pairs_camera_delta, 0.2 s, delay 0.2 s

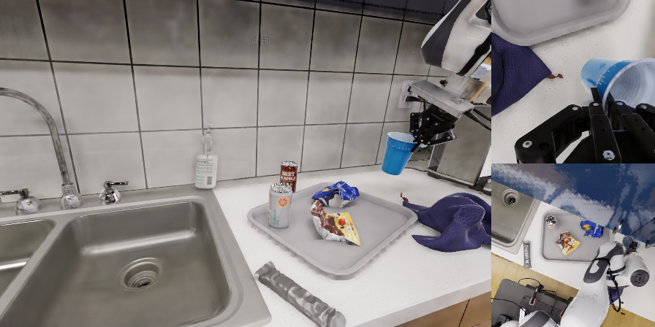R 495 -47 699, -20 74 64, -36 -66 66, 7. Camera 473, 2 -95 -31

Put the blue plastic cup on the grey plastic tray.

position x=-48 y=+9 z=-58 rotation rx=-0.4 ry=+1.2 rz=-0.9 grip=+1
